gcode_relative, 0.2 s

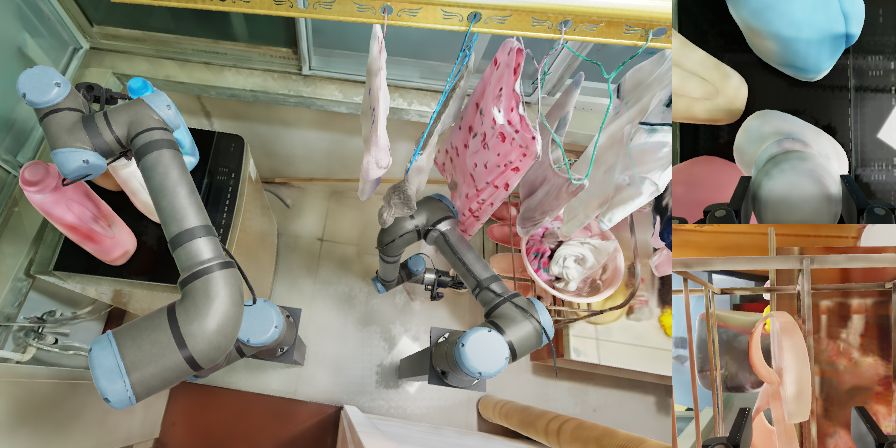R 344 -456 416, -7 -100 0, -1 0 -100, 67. L 324 663 1234, 16 12 -98, 4 -99 -11, 58. Camera -128 62 2103, 37 5 -93, 14 -99 0

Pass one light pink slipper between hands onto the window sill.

T1 G91 G1 X0.0 Y0.0 Z0.0 A0.0 B0.0 C0.0 S67.4
T2 G91 G1 X0.5 Y0.6 Z0.0 A0.1 B-0.1 C0.0 S17.9
